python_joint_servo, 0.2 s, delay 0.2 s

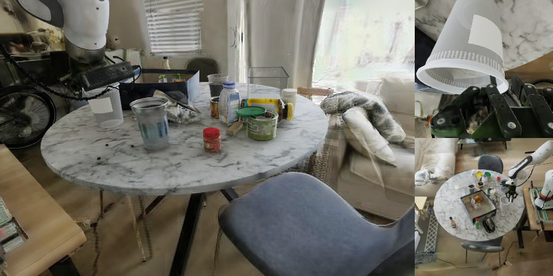R joints 0 -5 -12 -157 60 128 -152, 368 69 127, 7 69 -72, -100 1 -8, 30. Camera 95 -647 268, 70 56 -45, 61 -79 -5
arm.servo_j([0.004, -0.082, -0.205, -2.732, 1.041, 2.226, -2.646])
arm.gripper.move(0.030)

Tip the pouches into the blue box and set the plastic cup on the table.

arm.servo_j([-0.038, -0.222, -0.224, -2.732, 0.895, 2.144, -2.501])
arm.gripper.move(0.032)
